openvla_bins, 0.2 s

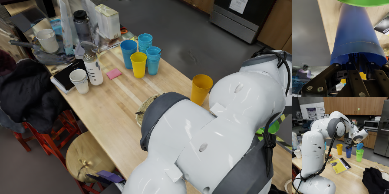R 354 16 862, -38 11 92, -78 49 -39, 20. Camera 821, 0 -63 -78

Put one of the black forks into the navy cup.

128 128 128 128 128 128 67
